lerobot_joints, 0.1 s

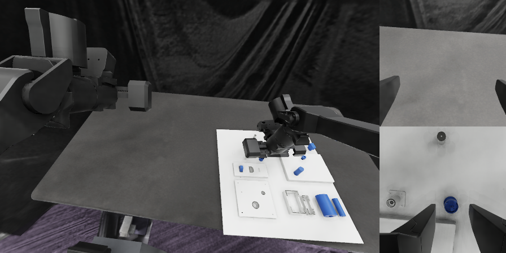R joints 8 105 71 -46 0 0, 362 -196 43, 17 3 -98, 14 -99 0, 29. L joints -2 69 74 -43 0 -1, 352 241 290, 79 -2 -62, -1 -100 2, 86. Camera 43 40 553, 64 7 -77, 10 -99 0
{"right_j1.pos": 8.5, "right_j2.pos": 104.9, "right_j3.pos": 71.3, "right_j4.pos": -46.2, "right_j5.pos": 0.0, "right_j6.pos": 0.2, "right_grip.pos": 34, "left_j1.pos": -1.6, "left_j2.pos": 68.9, "left_j3.pos": 74.0, "left_j4.pos": -43.4, "left_j5.pos": 0.0, "left_j6.pos": -1.4, "left_grip.pos": 100}

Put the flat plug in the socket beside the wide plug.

{"right_j1.pos": 8.6, "right_j2.pos": 105.7, "right_j3.pos": 69.6, "right_j4.pos": -43.7, "right_j5.pos": 0.2, "right_j6.pos": 0.6, "right_grip.pos": 34, "left_j1.pos": -1.6, "left_j2.pos": 68.9, "left_j3.pos": 74.0, "left_j4.pos": -43.4, "left_j5.pos": 0.0, "left_j6.pos": -1.4, "left_grip.pos": 100}
